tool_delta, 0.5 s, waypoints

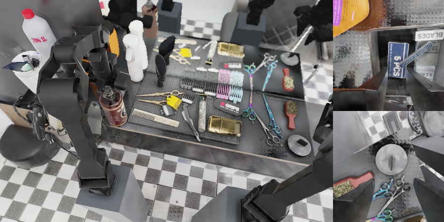R 474 584 291, 0 100 0, -60 0 -80, 51. L -222 643 497, -8 100 4, 96 9 -27, 21. Camera 709, 1 85 52, 100 -1 0

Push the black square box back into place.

R500500500500500500499 L499493468497500500497
